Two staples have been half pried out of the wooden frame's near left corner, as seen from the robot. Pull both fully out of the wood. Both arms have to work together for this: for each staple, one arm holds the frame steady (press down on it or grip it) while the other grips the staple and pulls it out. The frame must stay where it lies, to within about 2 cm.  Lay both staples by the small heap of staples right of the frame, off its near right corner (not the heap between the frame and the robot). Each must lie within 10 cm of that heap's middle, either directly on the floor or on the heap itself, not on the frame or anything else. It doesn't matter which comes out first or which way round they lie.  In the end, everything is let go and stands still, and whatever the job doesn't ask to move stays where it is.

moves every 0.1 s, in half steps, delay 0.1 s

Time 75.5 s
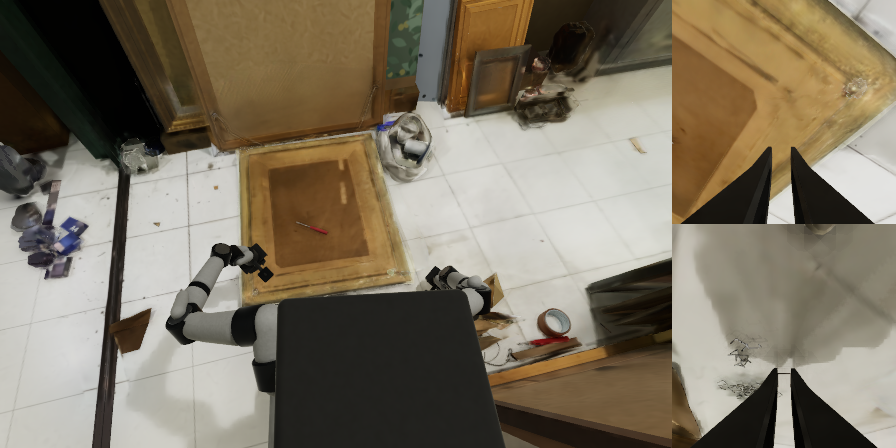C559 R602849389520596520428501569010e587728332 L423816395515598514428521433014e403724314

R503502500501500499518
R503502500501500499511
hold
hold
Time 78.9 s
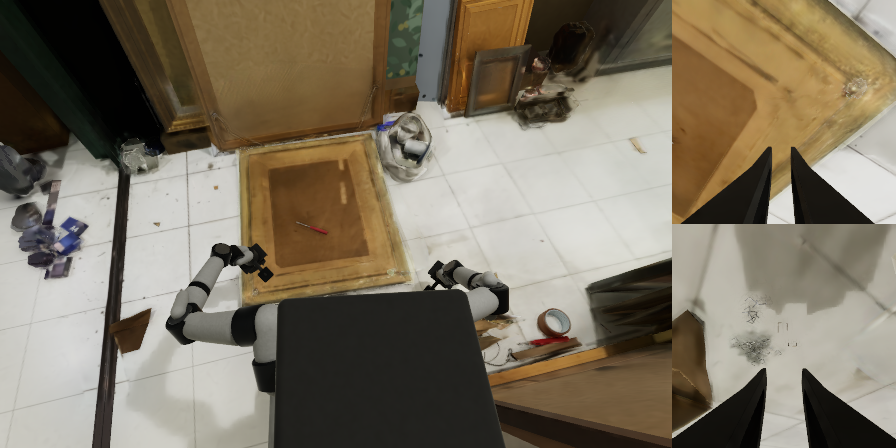C559 R601835389519596520427500569027e593716328 L423816395515598514428521433014e403724314

hold
hold
hold
hold
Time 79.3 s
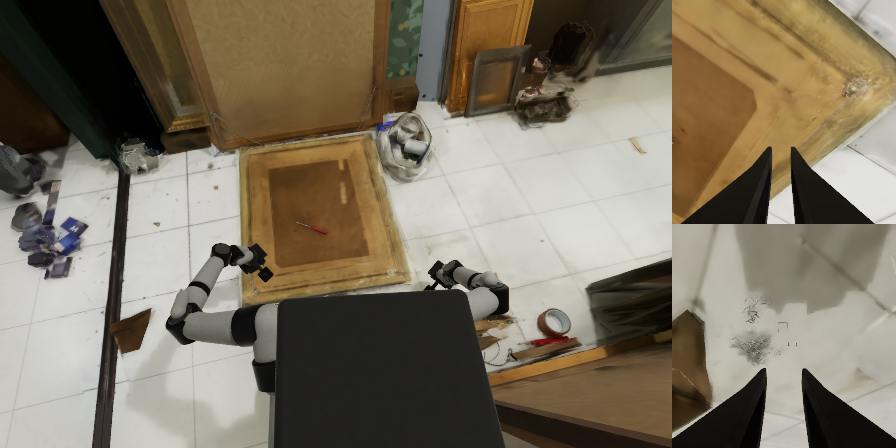C559 R601835389519596520427500569027e593716328 L423816395515598514428521433014e403724314

hold
hold
hold
hold
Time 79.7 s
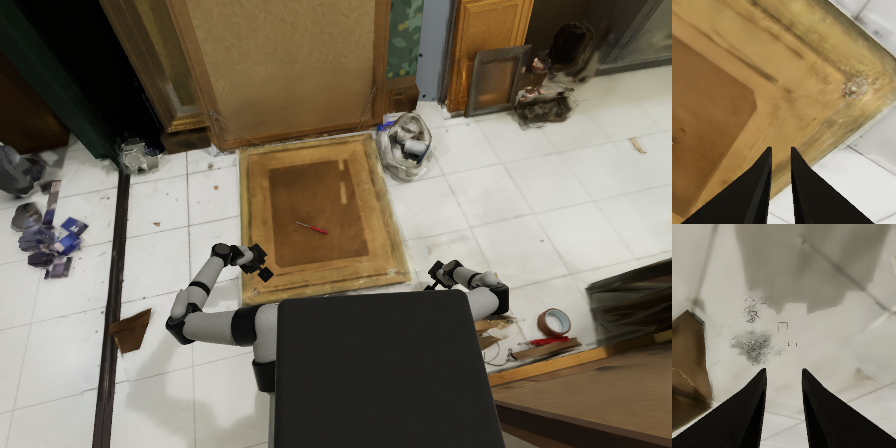C559 R601835389519596520427500569027e593716328 L423816395515598514428521433014e403724314

done
